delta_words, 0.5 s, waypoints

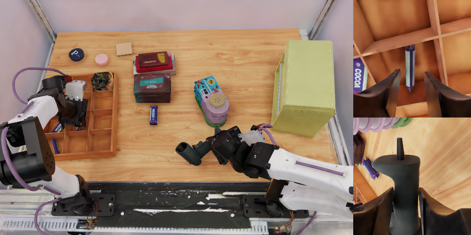R 92 854 372, -15 70 70, 44 68 -59, 35. L -384 896 478, 7 92 39, 98 0 -19, 34. Camera 936, -3 88 48, 100 3 0

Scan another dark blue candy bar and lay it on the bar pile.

R right 0 tipaway 0 close 35 L left 1 down 6 away 6 tipaway 0 close 27
